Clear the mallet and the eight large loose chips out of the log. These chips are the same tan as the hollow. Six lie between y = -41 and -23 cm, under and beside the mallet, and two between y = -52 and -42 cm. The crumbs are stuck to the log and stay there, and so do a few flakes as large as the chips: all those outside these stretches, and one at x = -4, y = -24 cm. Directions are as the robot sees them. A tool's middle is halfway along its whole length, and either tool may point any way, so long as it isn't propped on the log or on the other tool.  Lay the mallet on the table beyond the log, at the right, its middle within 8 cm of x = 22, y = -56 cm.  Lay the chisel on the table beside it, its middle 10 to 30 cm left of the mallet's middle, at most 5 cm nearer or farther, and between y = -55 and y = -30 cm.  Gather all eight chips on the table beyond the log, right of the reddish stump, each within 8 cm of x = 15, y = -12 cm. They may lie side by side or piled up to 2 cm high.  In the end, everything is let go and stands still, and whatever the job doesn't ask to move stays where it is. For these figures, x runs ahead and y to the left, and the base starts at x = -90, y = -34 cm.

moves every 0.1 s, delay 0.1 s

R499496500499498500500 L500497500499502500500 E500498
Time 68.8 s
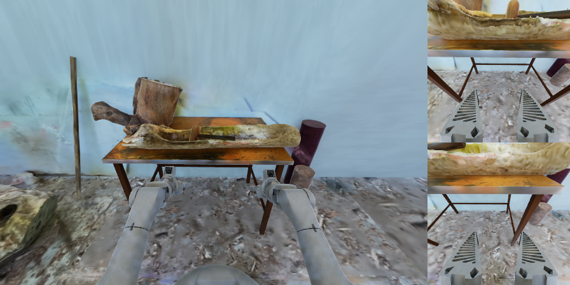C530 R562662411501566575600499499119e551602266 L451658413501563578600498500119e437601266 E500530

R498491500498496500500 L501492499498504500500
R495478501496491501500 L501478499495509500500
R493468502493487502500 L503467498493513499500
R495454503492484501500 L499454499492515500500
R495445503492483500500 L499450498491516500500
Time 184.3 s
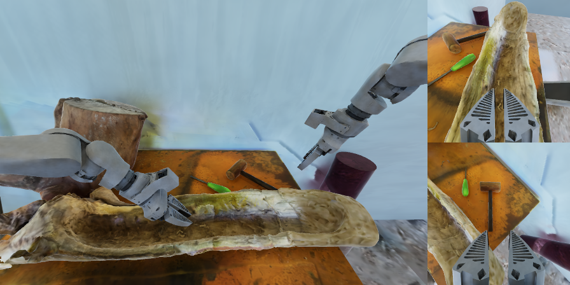C530 R596598378483594530566488574059e635505277 L485629334556582512524497403024e386511275 E500530

L500497505
L500498502
hold
hold
L507502502500498499495
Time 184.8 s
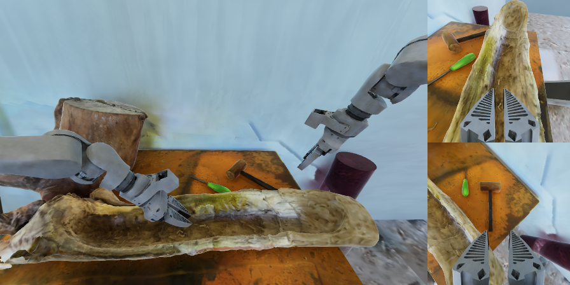C530 R596598378483594530566488574059e635505277 L485628335556582512524498403024e387510277 E500530

L513504503500496499495
L519508502499495500495
L521510500499495500500
L519511497499497501500
L515510496499497501500e513493523
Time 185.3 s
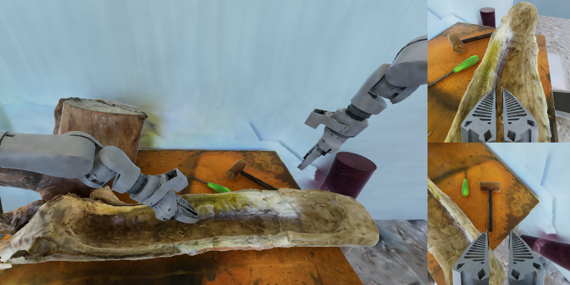C530 R596598378483594530566488574059e635505277 L492630339555581518532499405017e391507284 E500530

L511507496
L508506497
L506507498500499499500
L504508499
L502507499e506498509
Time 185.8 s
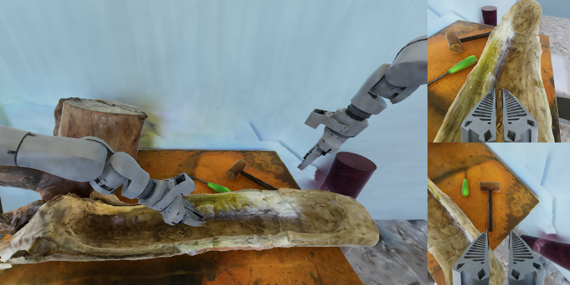C530 R596598378483594530566488574059e635505277 L497634339554582519535499406017e395506291 E500530

L502505500e506496509
L501503502
L501503501
L500504500
L500504500
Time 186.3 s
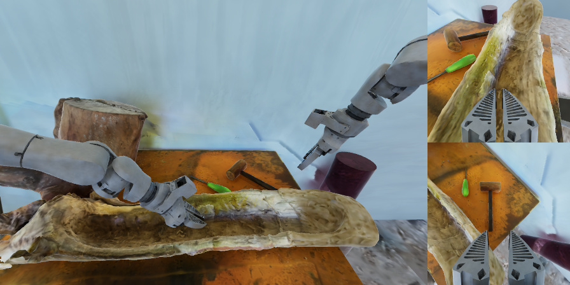C530 R596598378483594530566488574059e635505277 L497636338555581519535498407017e396506293 E500530

L500503501
hold
hold
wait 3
L499502500
L499504500
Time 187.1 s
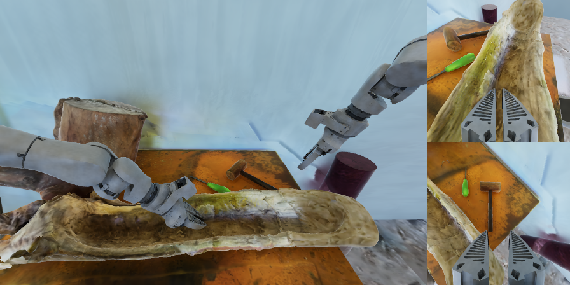C530 R596598378483594530566488574059e635505277 L497637338555581519535498407017e396506294 E500530

L499504500
L499503499
L500502499
L500502499
L500503499500500501495
L499503499500500501495
